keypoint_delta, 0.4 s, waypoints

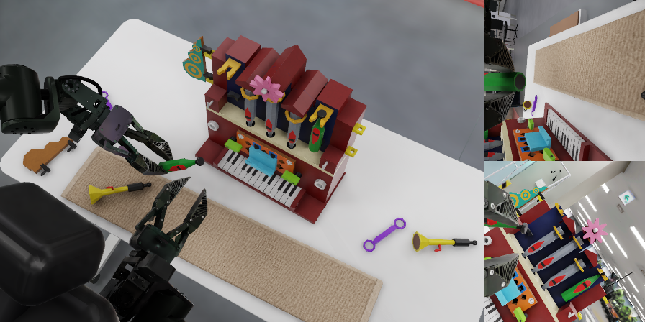R -94 958 480, 51 -4 86, 72 56 -41, 38. L -162 1019 560, 77 54 -35, 39 5 92, 24. Camera 1204, 0 87 49, 100 0 0

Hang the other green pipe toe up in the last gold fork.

R502502500499498501505504496 L559492486511450458511456483
